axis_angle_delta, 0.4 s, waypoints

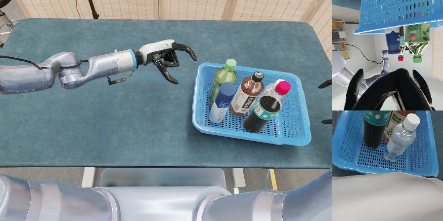R 333 -459 149, 23 61 -76, 97 -5 25, 96, tips -16 77 132, -24 158 132, -27 83 82, -42 84 70, -57 82 62. L 409 -53 186, -56 -82 -9, 82 -57 11, 89, tips 21 77 133, 33 153 134, 32 80 79, 45 82 66, 61 82 59. Camera -12 -8 666, 51 1 -86, 4 -100 1

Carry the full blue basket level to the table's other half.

right position: 0.6 -2.1 -3.8; rotation: 0.71 0.69 -0.09 13.4
left position: -0.5 1.5 -5.0; rotation: -0.30 0.09 0.95 22.6; gripper: 9.5; thumb: 0.0 0.0 0.0; index: 0.0 0.0 0.0
